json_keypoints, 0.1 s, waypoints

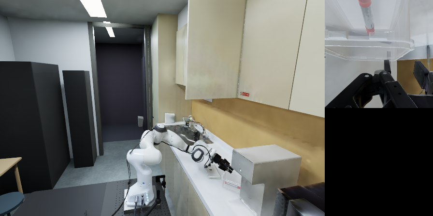R 677 -79 102, 58 -66 -46, 75 66 -1, 39. Camera -98 -1107 863, 20 96 -21, 98 -21 0
{"arm": {"points": [607.3, 0.4, 157.6, 655.2, -99.1, 102.1, 699.7, -59.7, 101.7]}}

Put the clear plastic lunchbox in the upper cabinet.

{"arm": {"points": [620.1, -7.0, 140.2, 668.8, -106.0, 84.5, 713.1, -66.2, 84.3]}}
